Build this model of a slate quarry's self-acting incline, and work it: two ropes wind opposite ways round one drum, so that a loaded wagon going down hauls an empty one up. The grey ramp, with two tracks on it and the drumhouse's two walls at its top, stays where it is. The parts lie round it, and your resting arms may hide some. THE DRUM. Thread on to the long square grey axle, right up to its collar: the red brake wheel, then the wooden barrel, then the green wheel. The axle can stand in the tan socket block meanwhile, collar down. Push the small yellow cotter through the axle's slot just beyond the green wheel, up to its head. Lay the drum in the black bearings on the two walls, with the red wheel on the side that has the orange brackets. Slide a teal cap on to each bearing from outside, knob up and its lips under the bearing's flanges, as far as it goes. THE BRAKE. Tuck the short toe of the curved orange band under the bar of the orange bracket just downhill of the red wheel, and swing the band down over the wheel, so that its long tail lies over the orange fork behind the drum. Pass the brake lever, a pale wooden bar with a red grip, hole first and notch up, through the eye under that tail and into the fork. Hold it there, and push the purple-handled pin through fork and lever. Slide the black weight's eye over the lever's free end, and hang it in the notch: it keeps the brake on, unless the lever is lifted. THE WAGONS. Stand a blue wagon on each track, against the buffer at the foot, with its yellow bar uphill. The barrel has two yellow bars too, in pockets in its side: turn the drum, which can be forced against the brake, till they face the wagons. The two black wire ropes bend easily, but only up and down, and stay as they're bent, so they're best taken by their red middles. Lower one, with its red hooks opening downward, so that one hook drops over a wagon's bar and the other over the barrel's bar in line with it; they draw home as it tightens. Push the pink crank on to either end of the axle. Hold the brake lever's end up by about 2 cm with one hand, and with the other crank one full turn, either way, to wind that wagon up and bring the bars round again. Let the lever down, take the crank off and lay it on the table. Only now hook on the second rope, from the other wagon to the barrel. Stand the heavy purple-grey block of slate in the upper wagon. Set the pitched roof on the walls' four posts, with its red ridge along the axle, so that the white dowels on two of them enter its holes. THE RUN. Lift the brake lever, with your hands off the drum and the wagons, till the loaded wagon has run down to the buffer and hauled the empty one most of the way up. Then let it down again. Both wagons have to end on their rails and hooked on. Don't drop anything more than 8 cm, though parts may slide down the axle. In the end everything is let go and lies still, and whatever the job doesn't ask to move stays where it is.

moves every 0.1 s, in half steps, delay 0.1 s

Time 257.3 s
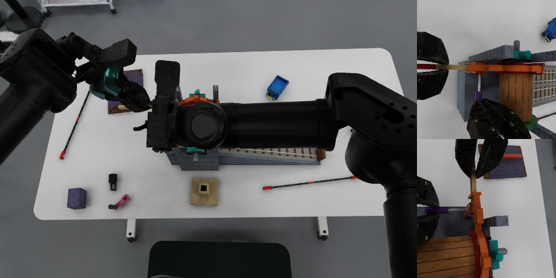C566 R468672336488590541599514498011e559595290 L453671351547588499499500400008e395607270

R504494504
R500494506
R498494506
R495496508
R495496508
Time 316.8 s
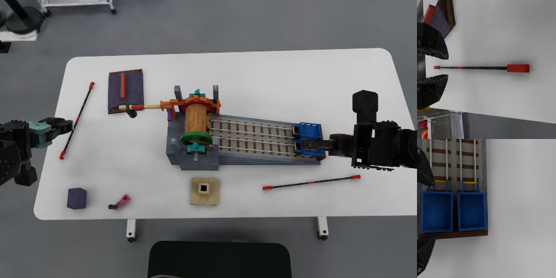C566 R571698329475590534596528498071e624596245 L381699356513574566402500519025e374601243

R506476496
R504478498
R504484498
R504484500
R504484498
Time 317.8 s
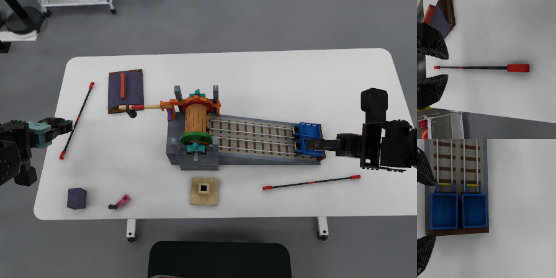C566 R572692327475590534596528498071e625594242 L381699356513574566402500519025e374601243

R500494502
R500494502
R500496502
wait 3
L501516510
L503530520
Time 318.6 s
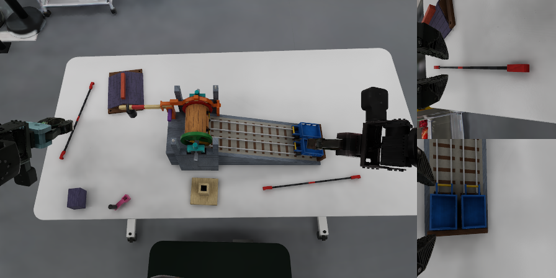C566 R572691327475590535596528498071e625594242 L381699356513574566402500519025e374601243

L508540523
L506540523
L505534518
L505526514
L503520512
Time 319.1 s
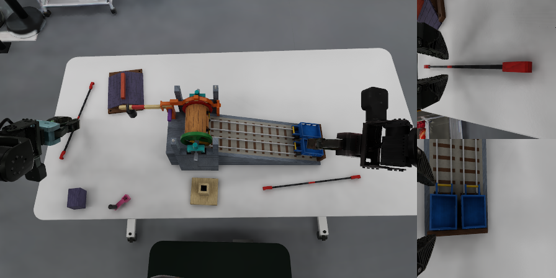C566 R572691327475590535596528498071e625594242 L382708362513574566402500519025e379607250

L503520510
L502512506500500500475
L502506500500500500475
L500502500500500500484
hold
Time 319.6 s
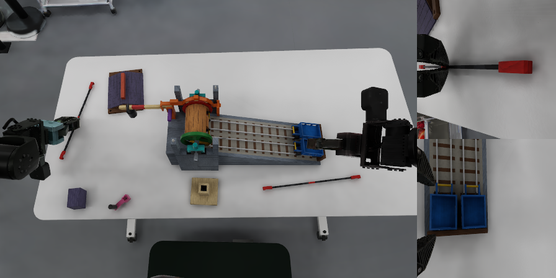C566 R572691327475590535596528498071e625594242 L382711363513574567402500519003e381609252

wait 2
L502486500
L502472500
L500456504
L498444506
L500450506
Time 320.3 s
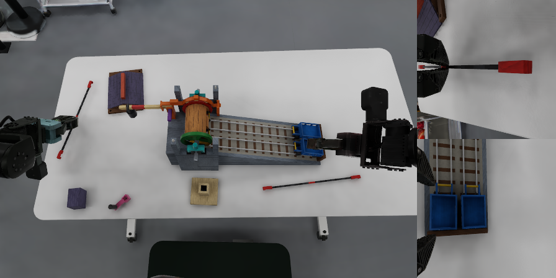C566 R572691327475590535596528498071e625594242 L382706362513574566402500519003e379607251

L498460506
L500478504
L500488504
L502496502
L500496502
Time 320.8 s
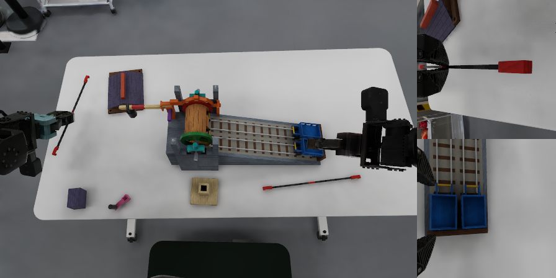C566 R572691327475590535596528498071e625594242 L382700363513574566402500519003e377603249

L498496502
L500496502
L500496502
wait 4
R508490497508494501500 L518486501500506498497
R515478493514490501500 L538472501500510494497
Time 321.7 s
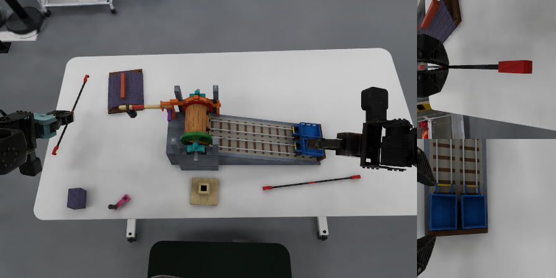C566 R572691327474590535596528499071e626593240 L383699363514574566402501520003e377603249

R523470488518488499500 L552460502503514492497
R521464487520486499500 L558458500503516492497
R523464488520486499500 L554458500501516492497
R527456486524482498500 L568448499501520490497
R533446480528478496500 L584436500503522490497
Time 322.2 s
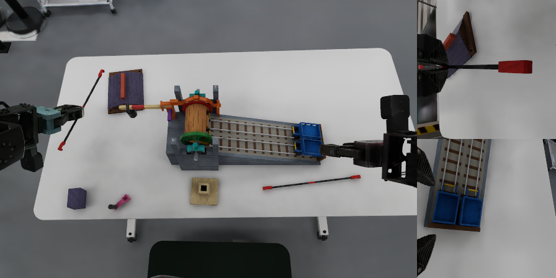C566 R578683324469583547595526517071e629589228 L397690362528572563406508533003e376600247

R538440479528476494500 L592430499505524490497
R536440476527476492500 L592430497505524488497
R534440476527476490500 L591434494505524490497
R534440476527474490500 L593436495505524492497
R527454482519480491500 L581446494502522494497
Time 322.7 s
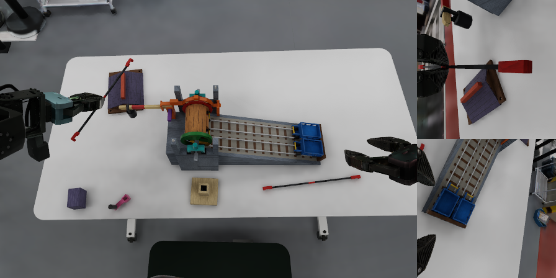C566 R587668319462572558589512544071e631583208 L420673361548567557416516552003e375596247

R521470487513488493500 L571456495502518494497
R511472491510488495500 L564460497502516496497
R509484493506492496500e497484488 L542476497502512498497
R506488496504496498500e497484492 L544474497504512498497
R505494490502494498500 L555472494502514498497
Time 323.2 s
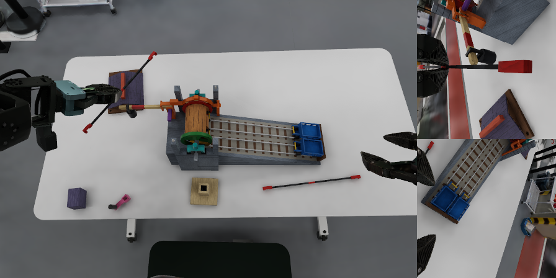C566 R591660316459568561584503554071e629579200 L435663359558564551425518563003e376594250

R507490492504494496500 L569464493502518496497
R504494496 L544476497502512498497
L544480495502510500497
L557478492502514500497e511508517
L571470491502518500497e514508523
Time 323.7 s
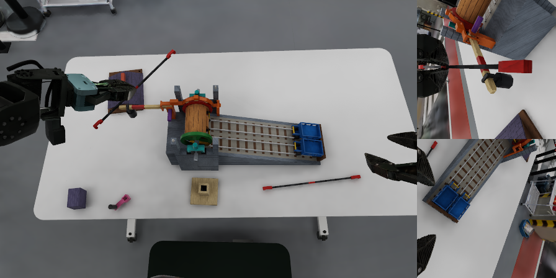C566 R592659315459567561583500556071e629578198 L448657357564562545433518572003e377593253

L545482493502512500497
L547484491502512500497
L559484488502516502497
L575478485502520502497
L547486491502512502497
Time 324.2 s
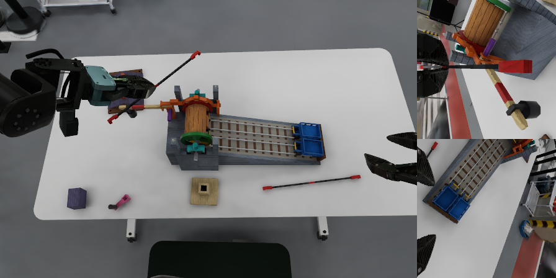C566 R592659315458567561583500556071e629578198 L463652354569562536443517580003e381594258

L547492489502512504497
L559496484500516506497
L578492481500520506497
L547496489502512504497
L545502487502512506497
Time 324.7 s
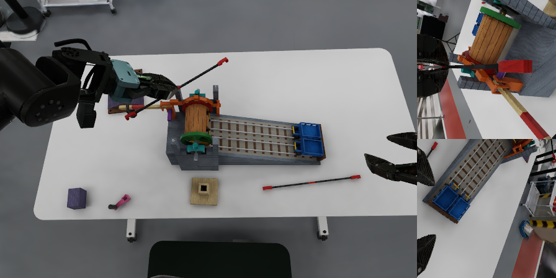C566 R592659315458567561583500556071e629578198 L477649351571565528453515587003e386593266

L557510482501516510497
L576506477501520510497
L547504485500512506497
L545510487499512508497
L555518484501514512497
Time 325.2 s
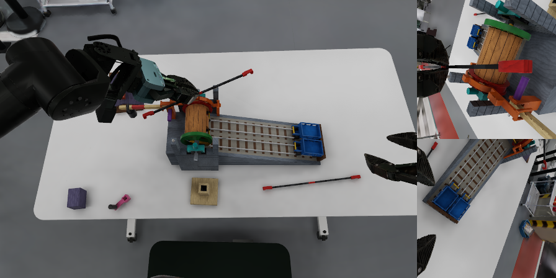C566 R592659315458567561583500556071e629578198 L490650347569569520463511592003e393592273

L574518477501518514497
L543512487501512510497
L543514487501512510497
L551526484503514514497
L570526475503518514497
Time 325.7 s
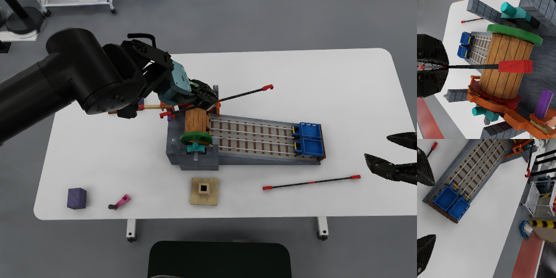C566 R592659315458567561583500556071e629578198 L503654343564576512473507596003e403591280

L539518487501510510497
L537522485501510512497
L547532481503514516497
L564534470503518516497
L537522485501510512497
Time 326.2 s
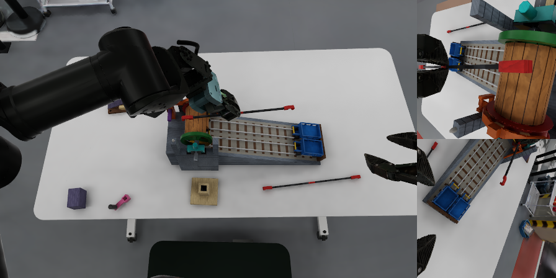C566 R592659315458567561583500556071e629578198 L516660338555583507485502599003e416590287

L533528484501510512497
L539540483503512516497
L546546473503514516497
L529528484503510510497
L515528491501506508497
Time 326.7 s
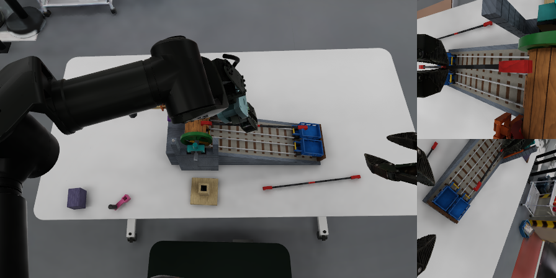C566 R592659315458567561583500556071e629578198 L527668333546589503495499600003e430590291

L510532495499504508497
L511534491499506508497
L509530491500506506497
L507524492500504506497
L502516496
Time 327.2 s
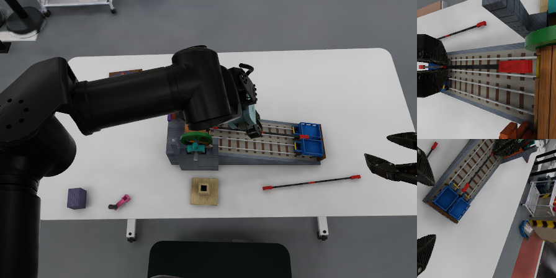C566 R592659315458567561583500556071e629578198 L529674331541591501499499600003e436591292

L500514498
L498516498
L498520498498502502497
L498518498
L498518498500502504497
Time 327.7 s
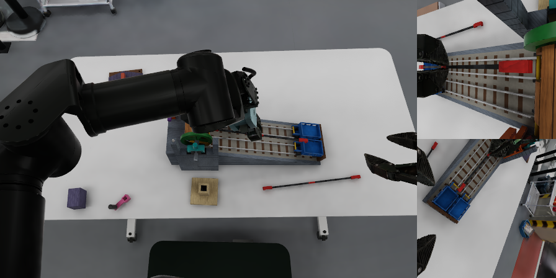C566 R592659315458567561583500556071e629578198 L529677330540592500500500600003e438592292

L500514498
L500508498e502512498
L498504500
L502502496
hold
